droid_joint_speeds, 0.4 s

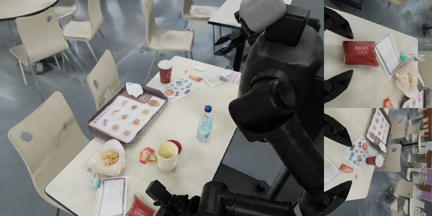R joints 4 -7 -48 -130 32 47 93, 374 -453 233, 76 29 -58, 36 -93 1, 92. L joints 48 9 32 -132 16 45 -18, 237 424 25, 64 3 -77, 4 -100 0, 85. Camera -26 755 967, 38 -62 -69, -86 -52 0

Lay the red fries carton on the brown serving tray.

[0.00, 0.00, 0.00, 0.00, 0.00, 0.00, 0.00, 0.00, 0.00, 0.17, -0.08, 0.11, 0.20, -0.07, 0.19, 0.16]
